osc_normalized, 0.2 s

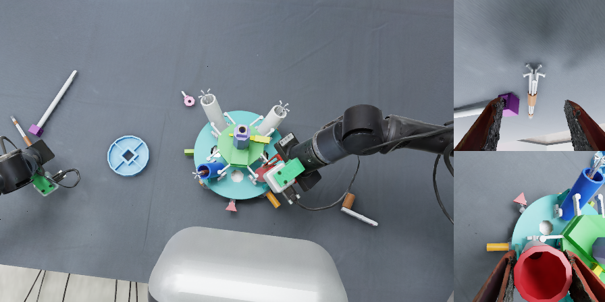R 348 -57 202, -19 52 -83, 74 64 23, 34. L 363 524 52, 35 32 -88, -67 74 1, 47. Camera 159 23 1027, 26 3 -96, 10 -99 0

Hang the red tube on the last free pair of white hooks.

[0.007, 0.006, -0.017, -0.013, 0.013, -0.006, 0.52, 0.000, 0.000, 0.000, 0.000, 0.000, 0.000, -0.16]
